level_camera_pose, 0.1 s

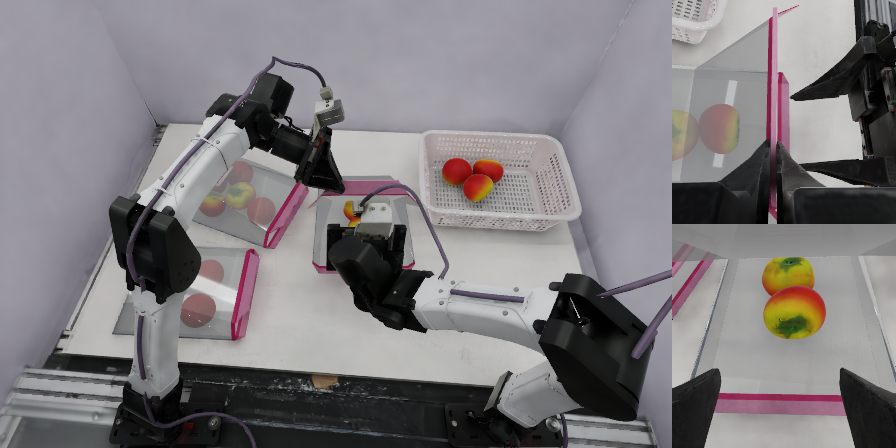R 33 694 435, -3 37 93, 100 5 1, 87. L -7 595 505, 90 41 -16, -2 -34 -94, 3. Camera 838, -2 82 57, 100 3 0
R508673359497537593600505501087 L498649376590541484498466406003

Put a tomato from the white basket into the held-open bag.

R517675352502548588600499498087 L498649376590541484498466406000
